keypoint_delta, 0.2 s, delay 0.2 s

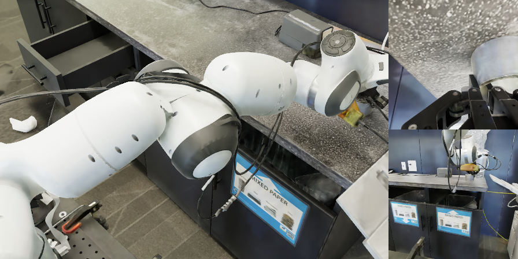R 490 709 833, 55 77 33, -53 1 85, 10. Camera 752, 0 70 71, 100 0 0

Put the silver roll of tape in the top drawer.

R488463508494500509505500492
